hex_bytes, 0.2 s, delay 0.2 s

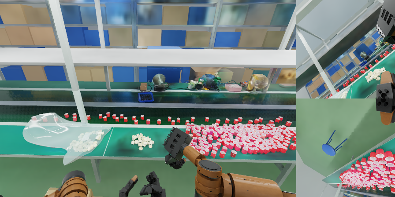R 195 638 558, 61 79 4, -9 12 -99, 47, tips -96 -74 149, -101 -121 151, -78 -140 150, -37 -90 43, -19 -109 35. L -20 620 414, -9 -8 99, 99 -6 8, 47, tips -95 75 148, -102 123 151, -77 140 150, -37 91 43, -18 109 35. Base. Camera 751, 0 45 89, 100 -1 0

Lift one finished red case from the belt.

800800800800800800B19800800800800800800800800800800800800800800800800800800800800800B1C800800800800800800800800800800800800800800800880806800
